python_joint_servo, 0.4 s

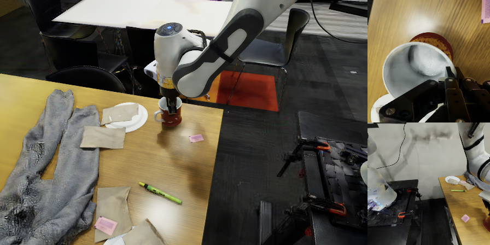R joints -13 48 1 -97 -13 148 -25, 670 -151 97, 5 -12 -99, -39 91 -13, 6. Camera 477 427 668, 17 -68 -72, -97 -25 1
arm.servo_j([-0.223, 0.833, 0.023, -1.691, -0.233, 2.589, -0.435])
arm.gripper.move(0.006)

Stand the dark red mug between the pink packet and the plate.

arm.servo_j([-0.216, 0.869, 0.016, -1.680, -0.238, 2.617, -0.424])
arm.gripper.move(0.000)
